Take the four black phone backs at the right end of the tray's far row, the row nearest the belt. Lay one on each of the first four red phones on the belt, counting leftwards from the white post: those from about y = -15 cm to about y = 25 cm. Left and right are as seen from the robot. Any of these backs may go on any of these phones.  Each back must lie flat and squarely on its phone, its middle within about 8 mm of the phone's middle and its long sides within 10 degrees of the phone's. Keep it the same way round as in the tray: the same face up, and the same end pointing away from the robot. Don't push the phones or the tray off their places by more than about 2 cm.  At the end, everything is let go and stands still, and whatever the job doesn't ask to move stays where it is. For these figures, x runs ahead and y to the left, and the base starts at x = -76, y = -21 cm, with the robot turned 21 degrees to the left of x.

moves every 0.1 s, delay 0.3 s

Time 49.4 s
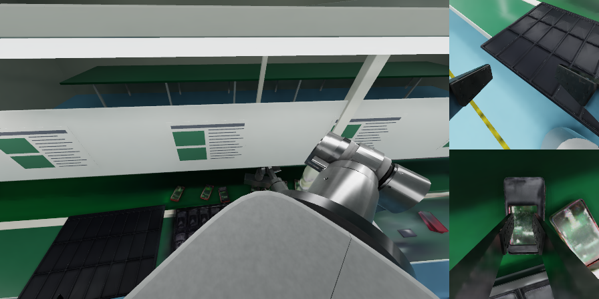C541 R549733411506595531598500481026e575659314 L322714256448569551569499572094e417661157 E455541

hold
hold
hold
hold
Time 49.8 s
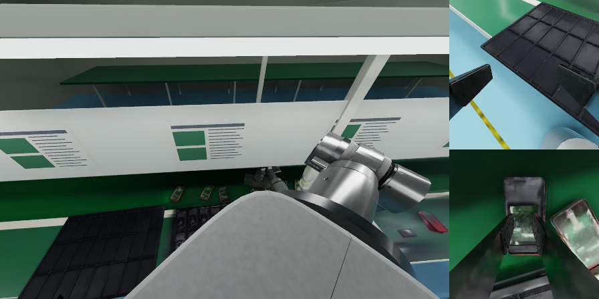C541 R549734411506595531598500481025e576659315 L322714256448569551569499572094e417661157 E455541

hold
R500497500
R500494500
R498492495500501500488
R496491490500503499488
R491494478501511498495
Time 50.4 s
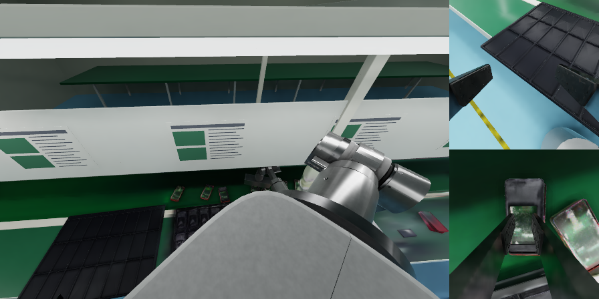C541 R549734411506595531598500481024e575659314 L322714256448569551569499572094e417661157 E455541

R486497468502518498500
R482499460503525497500
R482499456503531496500
R480499456503534496500
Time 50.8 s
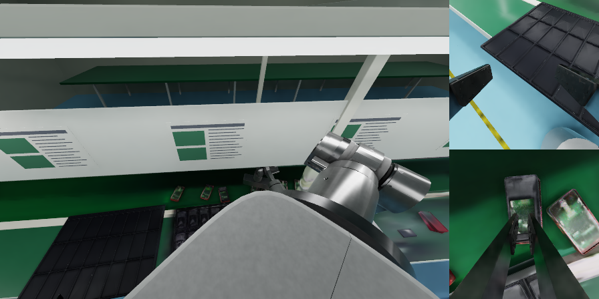C541 R547730405511594532595499469013e570660309 L322714256448569551569499572094e417661157 E455541

R480499458504535495500
R480499458504534495500
R481499457504533496500
R481499458503530496500
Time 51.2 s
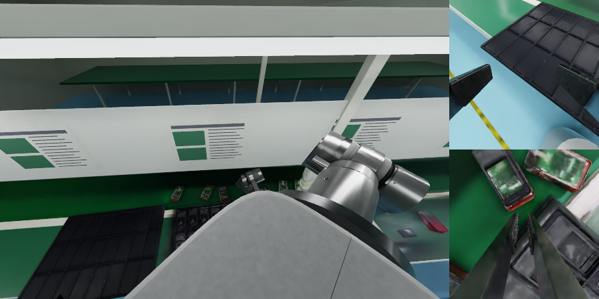C541 R541730387531591527569497428012e550659296 L322714256448569551569499572094e417661157 E455541

R480499459502525496500e481494497
R485500470502516498500e497499500
R492501481501509499500
R497501491500504499500
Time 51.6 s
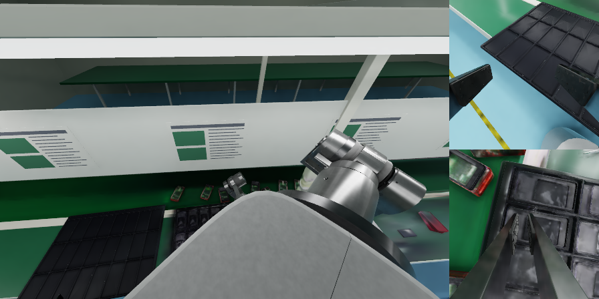C541 R534730369546588513528499404012e533654290 L322714256448569551569499572094e417661157 E455541

R498500497
hold
Re504502502
Re504502502
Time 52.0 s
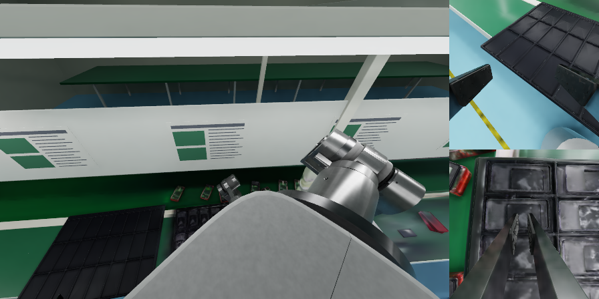C541 R531730362549587508515500401012e531654290 L322714256448569551569499572094e417661157 E455541

hold
hold
hold
hold
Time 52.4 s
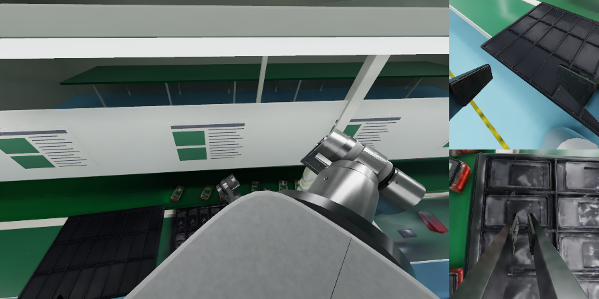C541 R530730362549587508516500401012e532654290 L322714256448569551569499572094e417661157 E455541

R507502499
R513503499
R514505498500499500528
R513506498501499500528e524507501
R508506498501499500514e523507505
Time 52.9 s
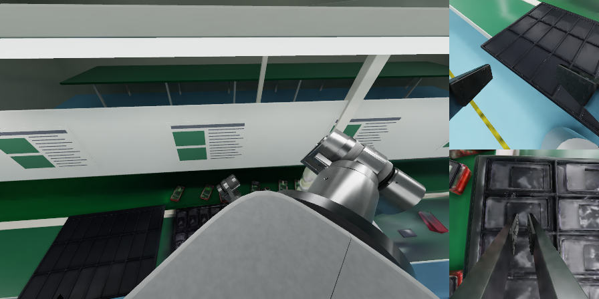C541 R531730362549587508516500401012e533655290 L322714256448569551569499572094e417661157 E455541

R506506499
R502505500500500500508
R500504500500500500507
R500502500500500500517e508503507
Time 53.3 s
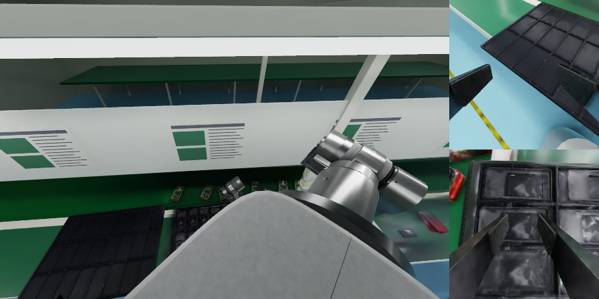C541 R536733362549587509517501401042e540657290 L322714256448569551569499572094e417661157 E455541

R500500500500500500515e509503508
R501500500500500500507
R500500500500500500507
R500500500500500500507
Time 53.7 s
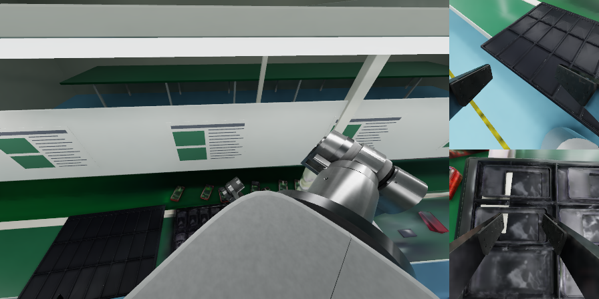C541 R536734361549587509517501401057e542657291 L322714256448569551569499572094e417661157 E455541

R500500500500500500507
R500499500500500500507
R500497500500500500507
R500493500500500500507
R500490500500500500507
R507490506500500500507e510503509
R514491513500499500507e516505514
R528495527500495499507
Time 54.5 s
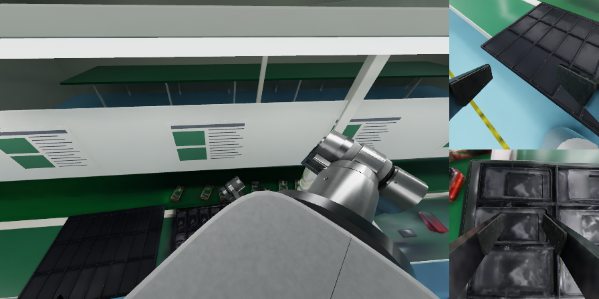C541 R536732362549587509517501401057e544658292 L322714256448569551569499572094e417661157 E455541

R537498536500492499507
R543499541500489500507
R544499543500487500507
R543500540500489499507
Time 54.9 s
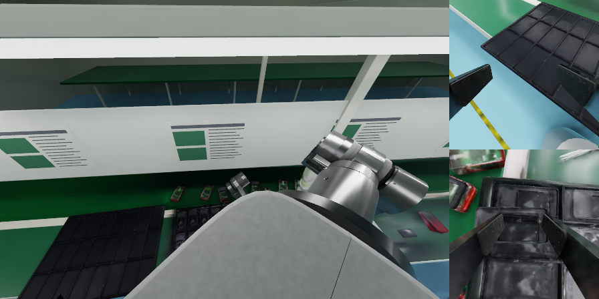C541 R544729369549587511522500402057e550659297 L322714256448569551569499572094e417661157 E455541

R540501538500490500507
R529502527500494500507
R519502517500497499507
R508501508500498500507
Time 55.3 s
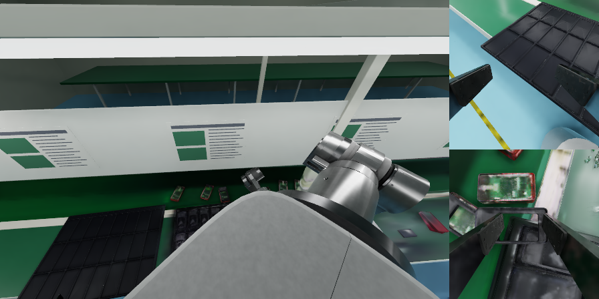C541 R561729386546587519539500408057e564660305 L322714256448569551569499572094e417661157 E455541

R502500502500500500507
R500499500500500500507
R500499500500500500507
R500500500500500500507
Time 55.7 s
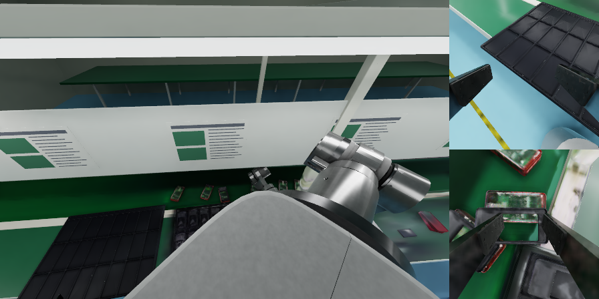C541 R568730392545587521543499410057e571660309 L322714256448569551569499572094e417661157 E455541

R508501503500500500507
R517501506500501500507
R520502507500502500507
R520504507500502500507
R514505505500502500507
R508506503500501500507
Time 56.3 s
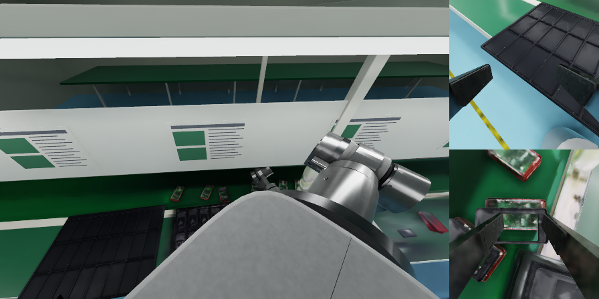C541 R572730394545587521542500409057e573660309 L322714256448569551569499572094e417661157 E455541

R502505501500500500507
R500504500500500500507
R500502500500500500496
hold
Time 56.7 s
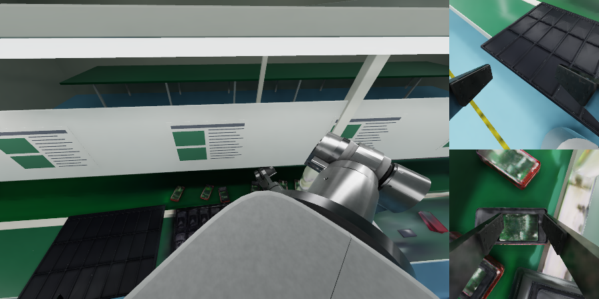C541 R577733396546587520540500408057e575660311 L322714256448569551569499572094e417661157 E455541

hold
hold
hold
hold
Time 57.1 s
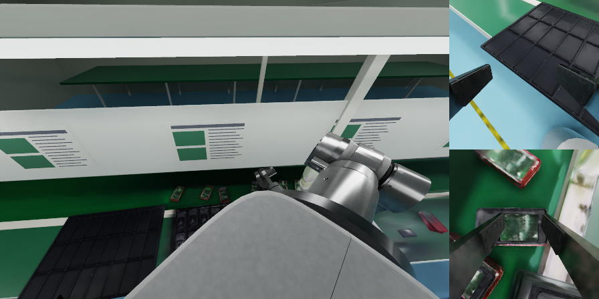C541 R577733396546587520540500408055e575659311 L322714256448569551569499572094e417661157 E455541

R500497500
R500494500
R496491495500500500460
R492490490500501500460
R481493478500504500477
R470497466500507500493
R461498457500510500500
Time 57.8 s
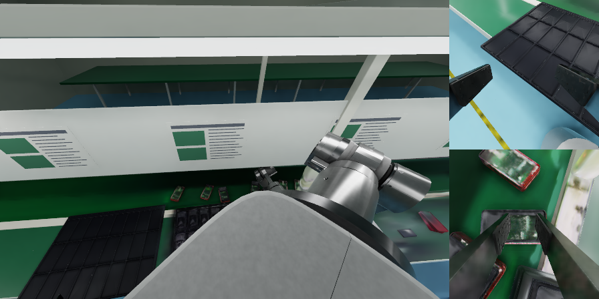C541 R576731395546587520540500408027e574660310 L322714256448569551569499572094e417661157 E455541

R456498453500512500500
R456500454500511500500
R459500456500510500500
R471503468499506501500
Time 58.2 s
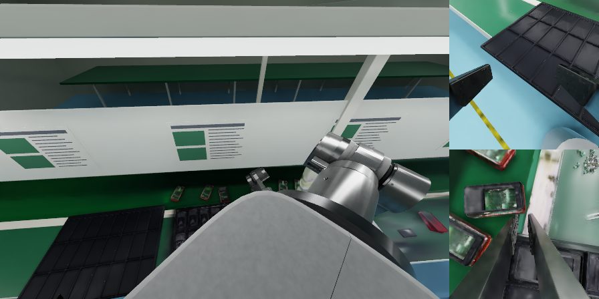C541 R564729380548586514528500404013e565660302 L322714256448569551569499572094e417661157 E455541

R482506480499502501500
R493504492
R498502498
hold
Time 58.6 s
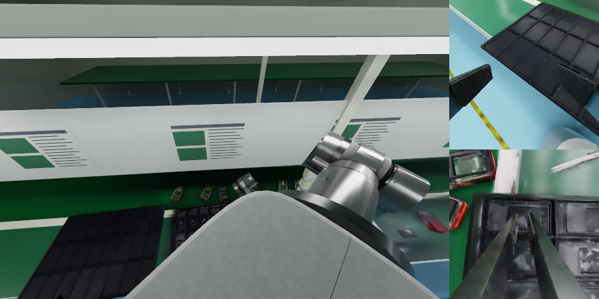C541 R549730364549587508516500401013e554660293 L322714256448569551569499572094e417661157 E455541

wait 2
R505501500
R511502499
R512503500500501500527
R512505499500501499527
R507505500500501499514
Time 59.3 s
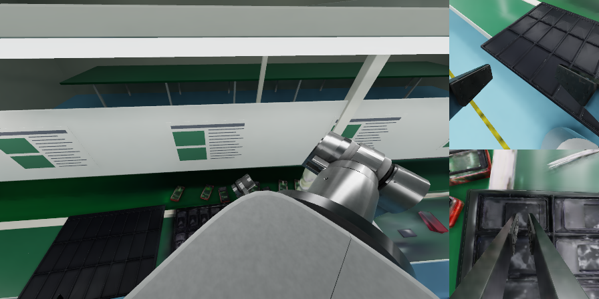C541 R549731363549587508516500401013e553659293 L322714256448569551569499572094e417661157 E455541

R503505500
R501504500500500500508
R500503500500500500507
R500502500500500500517
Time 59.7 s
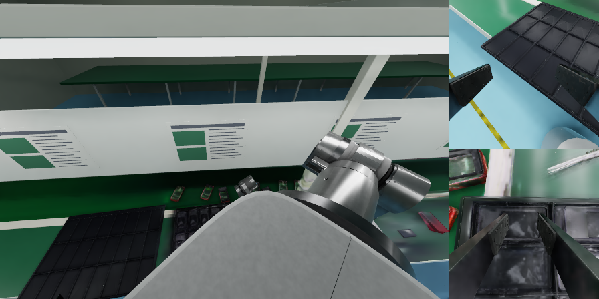C541 R553732362550586507515500401042e556659292 L322714256448569551569499572094e417661157 E455541

R500501500500500500515
R500500500500500500507
R500500500500500500507
R500500500500500500507
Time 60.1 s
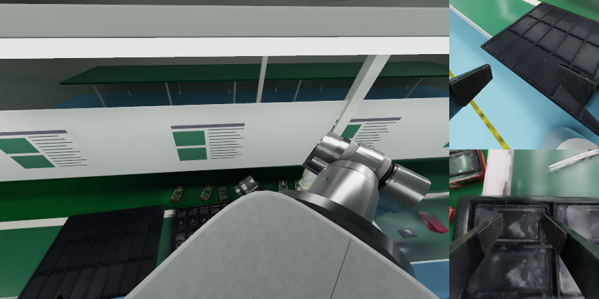C541 R553733363550586507515500401057e556660292 L322714256448569551569499572094e417661157 E455541

R500500500500500500507
R500498500500500500507
R500497500500500500507
R500494500500500500507
R500491500500500500507
R505491506500500500507
R509491512500501500507
R520494525500504500507
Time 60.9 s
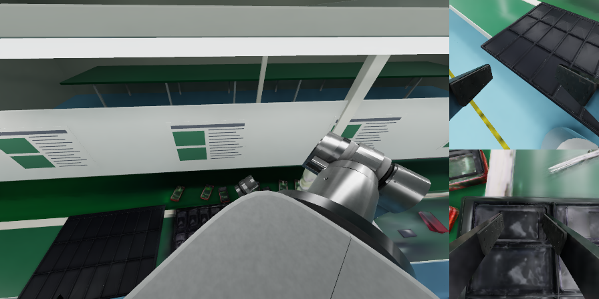C541 R553732363550586508515500401057e556660293 L322714256448569551569499572094e417661157 E455541

R527498535500506500507
R533499543501509500507
R535499547501511501507
R536498549500512501507
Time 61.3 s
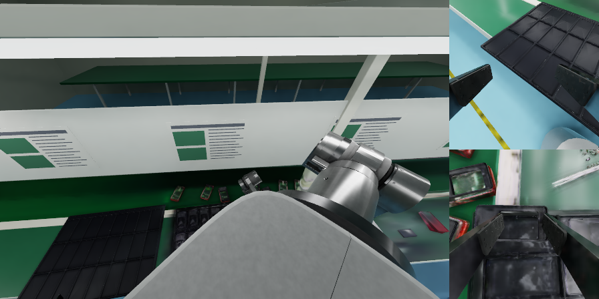C541 R559729369550586505511499401057e558660299 L322714256448569551569499572094e417661157 E455541

R536498548500513500507
R536498548501513500507
R536499548501512500507
R533500545500510500507
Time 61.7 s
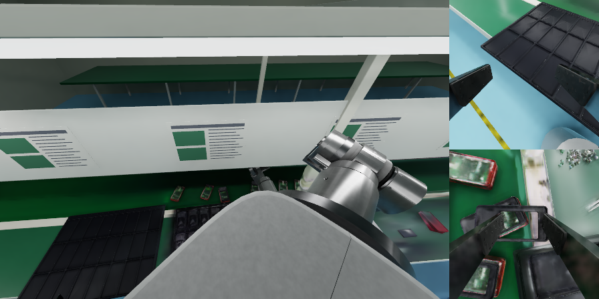C541 R574729388550586496494499400057e560659318 L322714256448569551569499572094e417661157 E455541

R530500541500508500507
R521500529501505500507
R514500519501503500507
R507500510500501500507
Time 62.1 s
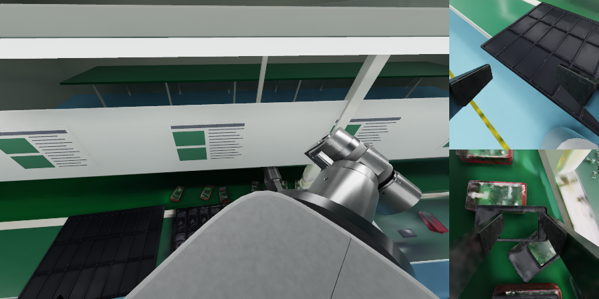C541 R588730407549587488478499402057e563653339 L322714256448569551569499572094e417661157 E455541

R502500503500500500507
R500500500500500500507
R500500500500500500507
R500500500500500500507
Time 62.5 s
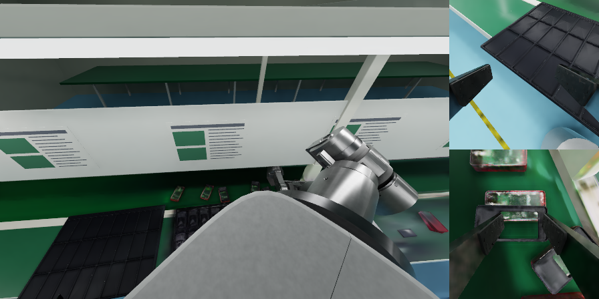C541 R593730414549586487475499403057e565650348 L322714256448569551569499572094e417661157 E455541

R508500497500500500507
R516501494500499500507
R520504492500499500507
R520506492500499500507
R514506495500499500507
R507506497500499500507
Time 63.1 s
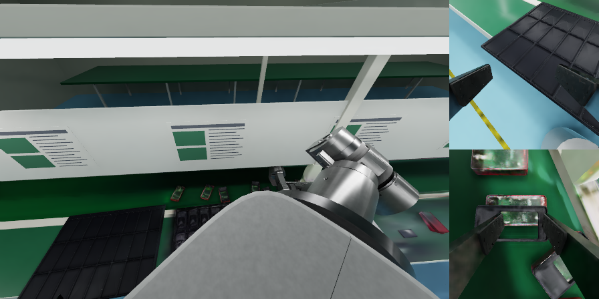C541 R597730413548587487475500403057e567650347 L322714256448569551569499572094e417661157 E455541

R502505499500500500507
R501504499499500500507
R500503500500500500496
hold
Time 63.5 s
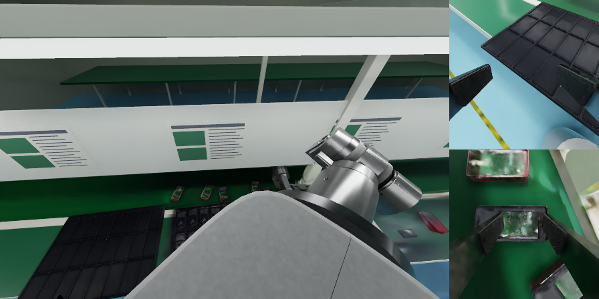C541 R602733411548587488477500403057e571651344 L322714256448569551569499572094e417661157 E455541

hold
hold
hold
hold
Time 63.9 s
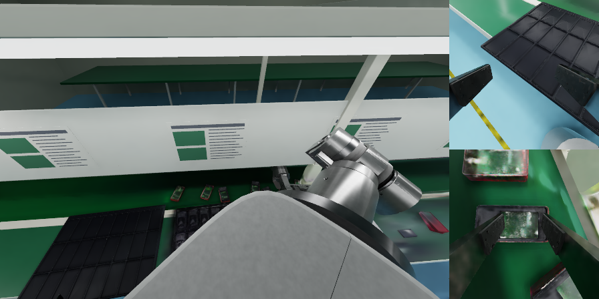C541 R602734411549587488477500403055e571651344 L322714256448569551569499572094e417661157 E455541

R500496500
R500493499
R495490497
R491488494
R476491485499500500540
R462495478499500500539
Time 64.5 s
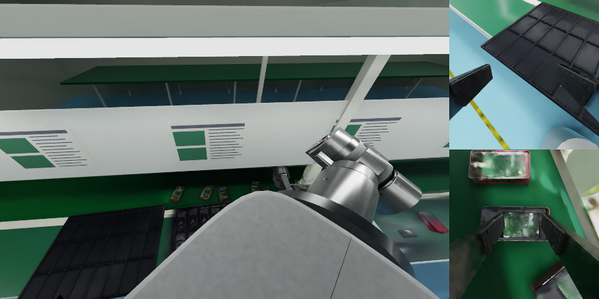C541 R602731412549587489476501403055e570651344 L322714256448569551569499572094e417661157 E455541

R453499473500499500521
R451500471
R463501477
R476501485
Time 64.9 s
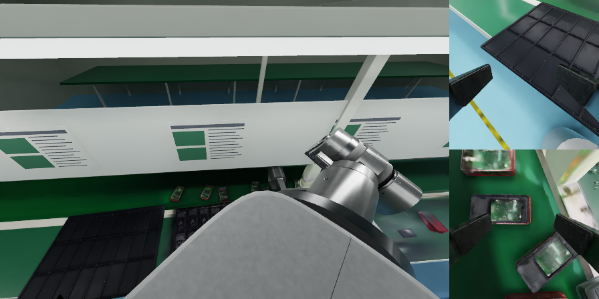C541 R590728405548587489476500403094e565654338 L322714256448569551569499572094e417661157 E455541

R489500493
R497500498
hold
hold
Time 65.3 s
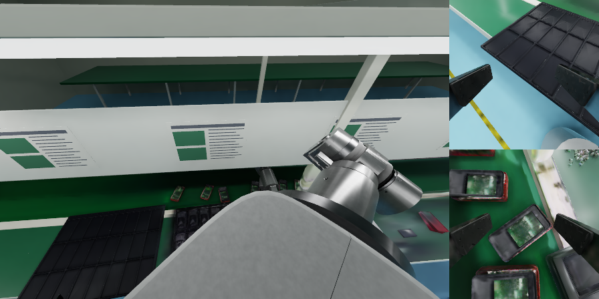C541 R577728397548587489477500403094e558656331 L322714256448569551569499572094e417661157 E455541

hold
hold
hold
hold
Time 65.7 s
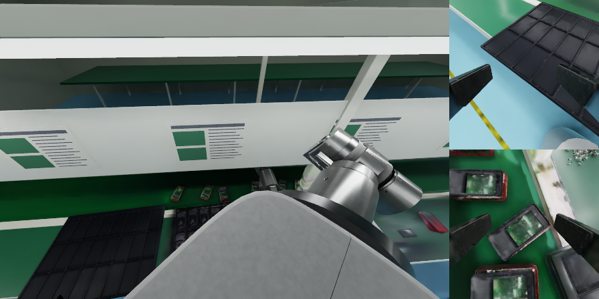C541 R577728396548587489477500403094e558656330 L322714256448569551569499572094e417661157 E455541

hold
hold
hold
hold
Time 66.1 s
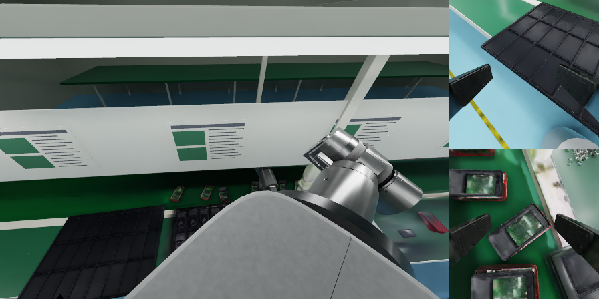C541 R577728396548587489477500403094e558656330 L322714256448569551569499572094e417661157 E455541

hold
hold
hold
hold
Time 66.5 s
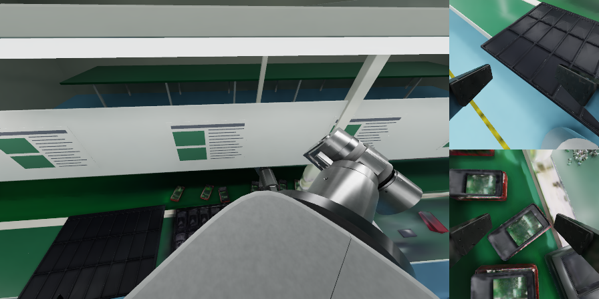C541 R577728396548587489477500403094e558656330 L322714256448569551569499572094e417661157 E455541

done
